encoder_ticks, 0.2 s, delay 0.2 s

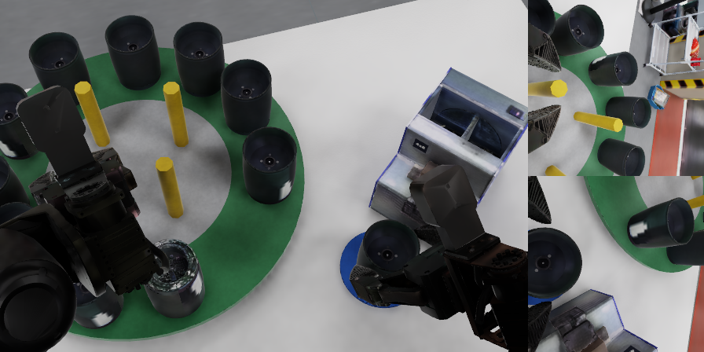R joints -6 -52 21 -126 -73 53 -32, 429 -192 67, 60 23 -77, 36 -93 0, 85. L joints -25 16 -25 -108 70 46 81, 562 169 148, 71 27 -65, 36 -93 -1, 41. Camera 122 13 838, 49 -9 -87, -17 -98 0
1984,1461,2290,617,1223,2650,1678,85,1769,2228,1766,815,2848,2567,2971,41

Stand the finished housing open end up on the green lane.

1984,1461,2289,617,1223,2650,1678,46,1777,2282,1794,713,2970,2673,2984,42
